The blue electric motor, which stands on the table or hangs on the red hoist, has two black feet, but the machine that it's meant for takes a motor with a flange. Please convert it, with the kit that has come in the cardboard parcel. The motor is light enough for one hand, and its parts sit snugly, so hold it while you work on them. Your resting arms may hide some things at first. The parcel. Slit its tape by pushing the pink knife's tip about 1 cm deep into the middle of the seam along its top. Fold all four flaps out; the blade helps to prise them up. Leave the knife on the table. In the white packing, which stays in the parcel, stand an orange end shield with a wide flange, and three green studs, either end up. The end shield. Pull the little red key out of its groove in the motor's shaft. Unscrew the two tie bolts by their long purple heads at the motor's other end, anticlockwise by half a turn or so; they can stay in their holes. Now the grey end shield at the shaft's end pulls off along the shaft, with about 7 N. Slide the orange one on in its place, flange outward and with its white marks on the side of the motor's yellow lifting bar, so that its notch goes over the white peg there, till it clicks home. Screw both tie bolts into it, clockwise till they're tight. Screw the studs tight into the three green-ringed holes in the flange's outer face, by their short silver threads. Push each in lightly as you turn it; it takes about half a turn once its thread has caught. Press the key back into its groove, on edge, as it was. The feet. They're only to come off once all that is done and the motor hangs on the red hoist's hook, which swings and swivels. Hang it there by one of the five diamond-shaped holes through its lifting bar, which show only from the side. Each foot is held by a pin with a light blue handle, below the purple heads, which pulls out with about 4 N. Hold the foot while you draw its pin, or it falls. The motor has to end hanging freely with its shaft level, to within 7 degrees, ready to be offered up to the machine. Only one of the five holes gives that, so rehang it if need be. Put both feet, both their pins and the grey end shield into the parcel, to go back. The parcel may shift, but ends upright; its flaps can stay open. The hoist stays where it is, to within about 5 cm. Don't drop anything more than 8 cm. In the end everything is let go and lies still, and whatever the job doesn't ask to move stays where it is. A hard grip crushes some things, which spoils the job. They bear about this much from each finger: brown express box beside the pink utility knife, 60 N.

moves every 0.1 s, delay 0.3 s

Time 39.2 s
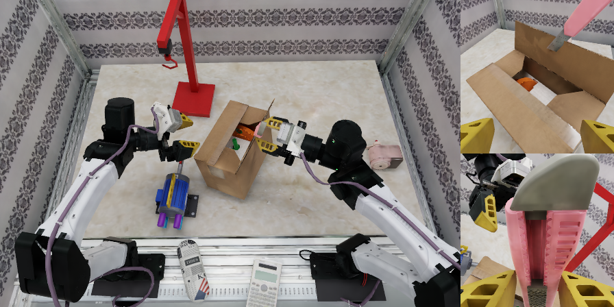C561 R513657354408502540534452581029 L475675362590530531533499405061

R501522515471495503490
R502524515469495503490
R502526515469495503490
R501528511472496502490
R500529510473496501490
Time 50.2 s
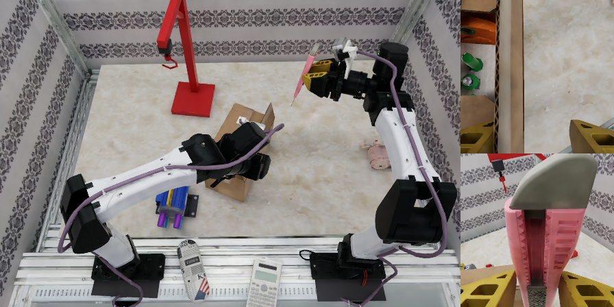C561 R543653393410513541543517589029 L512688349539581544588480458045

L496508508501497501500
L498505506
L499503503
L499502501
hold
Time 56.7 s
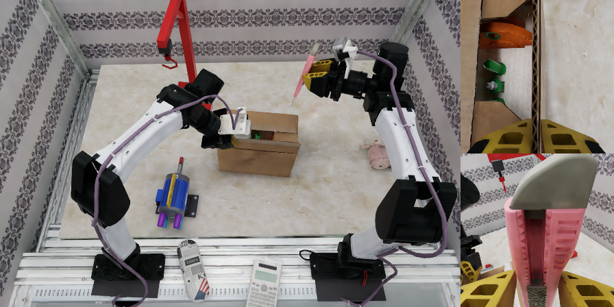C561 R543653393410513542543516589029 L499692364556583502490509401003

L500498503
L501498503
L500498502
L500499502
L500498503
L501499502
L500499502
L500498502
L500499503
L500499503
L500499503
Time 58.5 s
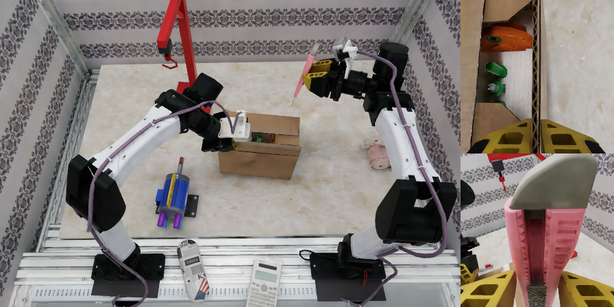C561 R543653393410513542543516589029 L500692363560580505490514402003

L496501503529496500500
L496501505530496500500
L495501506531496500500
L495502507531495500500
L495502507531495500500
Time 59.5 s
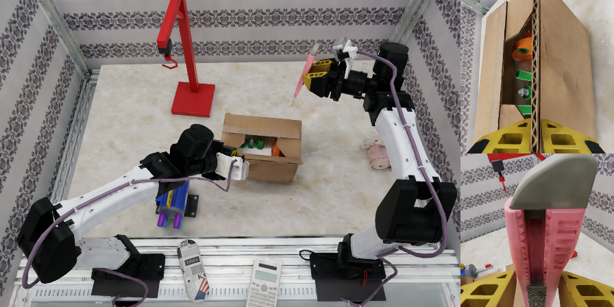C561 R543653393410513542543516589029 L501694356567557547493569428003

L494503508530493499500
L493503509526492499500
L492502509522492499500
L492503510516492500507
L492504510511492501507
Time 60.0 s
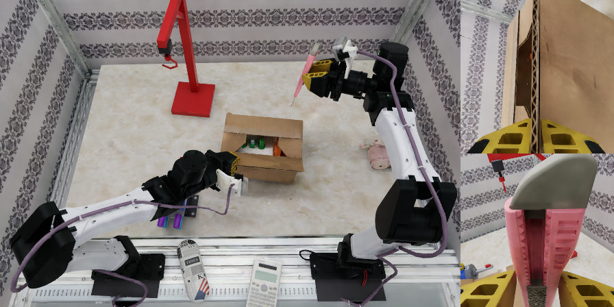C561 R543653393410513542543516589029 L501695355571536561496588454003

L491506511507491501518
L488508513506490501514
L486513514505490501509
L486518514505490502500
L486514513505490502500
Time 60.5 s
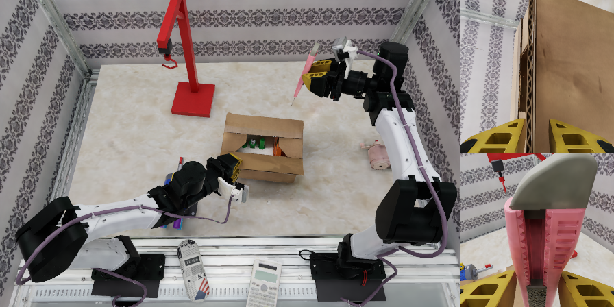C561 R543653393410513542544516589029 L503697354573527563496593464018

L484512512505489502500
L477507504505489502500
L470505497504489502500
L463500491504489503500
L459491489504488502500
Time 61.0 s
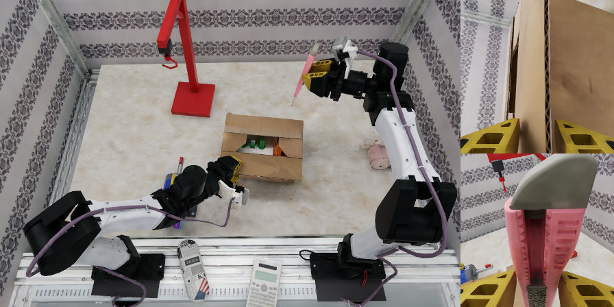C561 R543653393410513542544516589029 L503701354573526563497594465023

L460489492504487503500
L461495496502486505500
L466502505498483506500
L470507511495481506500
R497500494503500499490 L471503516490478502500
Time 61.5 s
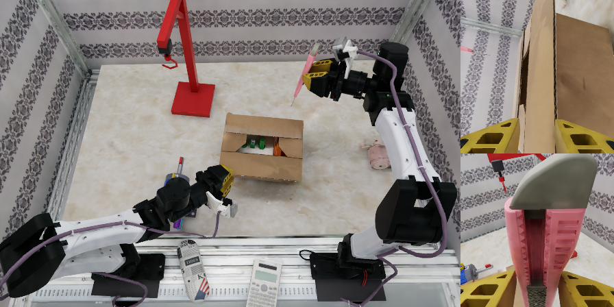C561 R543653393410513542544516589029 L497695344577520561500595469023

R493500489505499498490 L470489518487475497500
R485501477511498496490 L467474521486473492500
R478503464517498494490 L463467522485472489500
R480501468515498495490 L466481521488475494500
R477499467518497494490 L462490521487475495505
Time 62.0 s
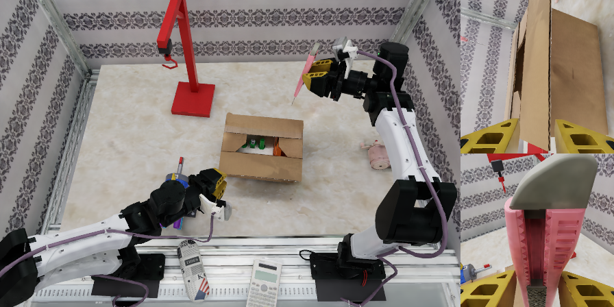C561 R543653393410513542544514589029 L492694342573527562502591459023

R478502468520497493490 L457493523486474496505
R479509470517498494490 L458490523489475496500
R478510467518498493490 L457484522489475494509
R478511467521498493490 L456485520488476493509
R480512470518498494490 L458488519489478494505
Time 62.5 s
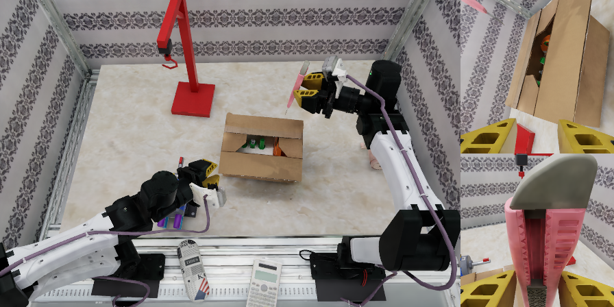C561 R536653380410512541541495591029 L486686343568532566518581444028

R480515469519498494490 L457487516489479493512
R480517470520499493490 L457488515488480493512
R482519471519499493490 L459489514489481494506
R482519471520500494490 L458488514488481493509
R483521472521500494490 L456488513487482492509
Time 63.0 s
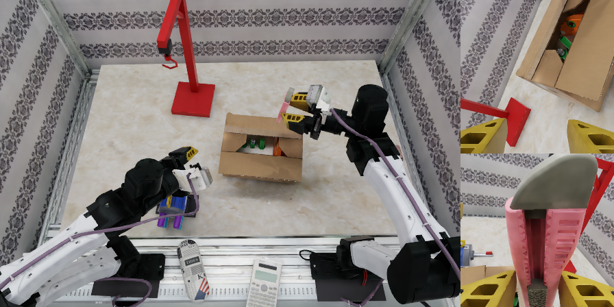C561 R527658368409510539536474590029 L476681348559537572535569436045

R485520476517500495490 L460490511489483494505
R489514483515501496490 L461489510489484494500
R493510489513502497490 L464491508488485494500
R494509490510502498490 L464492509488485495500
R497507493507501498490 L468492507490486495500
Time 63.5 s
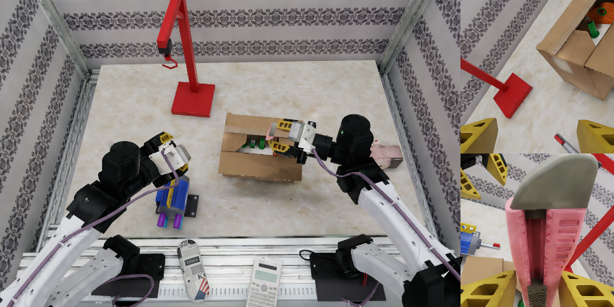C561 R520665356408509537529454584029 L463676352552542574553553433056

R498504496505501499490 L473497506490488497500
R499503497504501500490 L475500506490488498500
R499504496 L477499506492488499500
R499504496 L478499506494489500500
R499505495 L479499505495489501500
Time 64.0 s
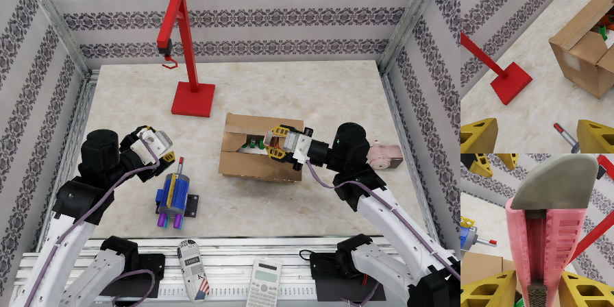C561 R518667354408509539528446579029 L455671353550546574563538433056

R499503496 L478498506496489502500
R499501497 L478498506496489502500
L477498507495488501500
L480500506496489502500
L483501505497490503500
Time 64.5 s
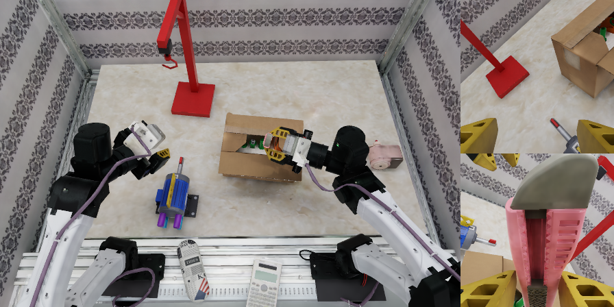C561 R518668354408508539529445578029 L453670354550548572567530432056

L484502504498491504500
L484502505499491505500
L483501505500490505500
L483501506500490505500
L483501506500490505500
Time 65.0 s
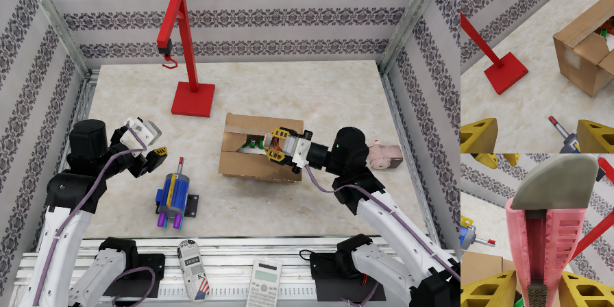C561 R518668353408507540529444578029 L451669354550550571569526433056

L484501506500491505500
L487502505500492504500
L490503504500494503500
L494503503500496503500
L496502502
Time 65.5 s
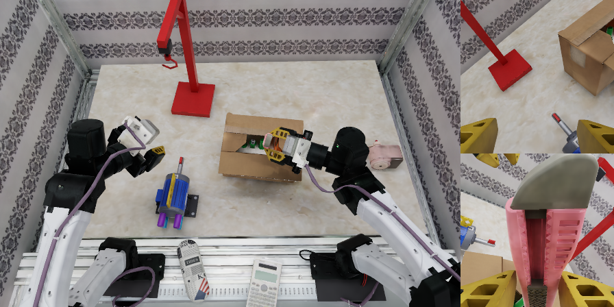C561 R518668353408507540529444578029 L449669354547551572571527435056

L499501501
hold
hold
hold
hold
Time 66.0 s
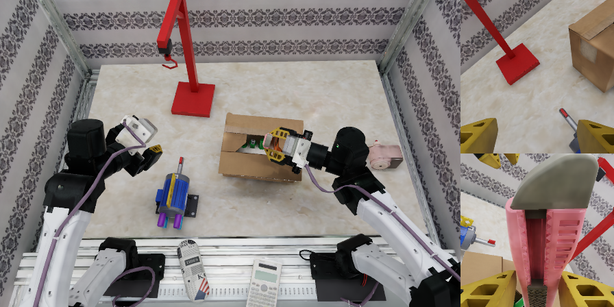C561 R518668353408507540529444578029 L447669355541552575574529439056

R502502497
R505503494
R506511499
R507519506499500499490
R505527515
R505529520
R502520516
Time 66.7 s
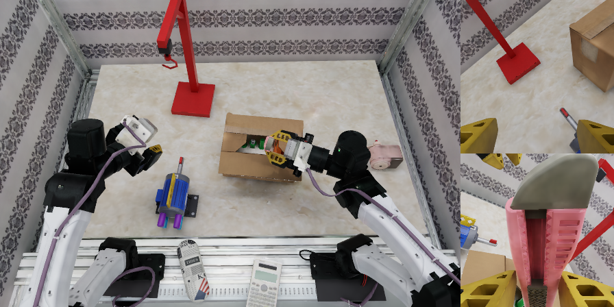C561 R519669352409507540529444577029 L447669356541552575574529439056

R502509510503497501490
R501497506504497502490
R502495506504497501490
R502496507
R502495509
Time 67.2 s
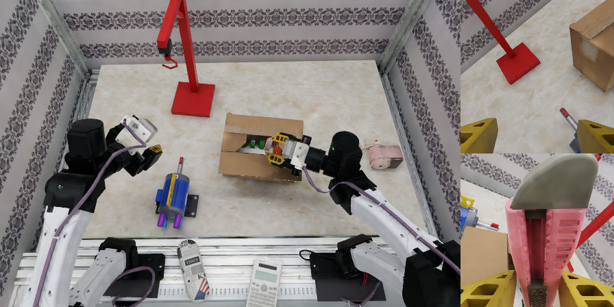C561 R520679357409510541530446579029 L447669356541552575574529439056

R502486510
R501475510
R502464514
R503463517
R505466524
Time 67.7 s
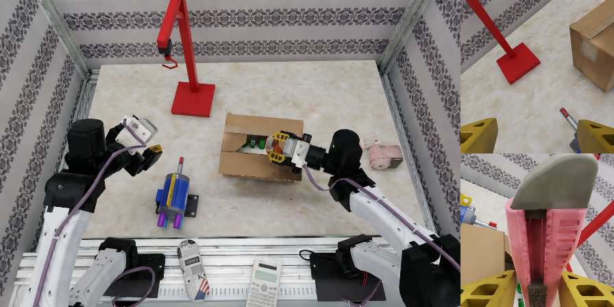C561 R521679359409509540529445578029 L447669356541552575574529439056

R505472529
R506484536496499499490
R507491540496499499490
R507505542497499499490
R507515540
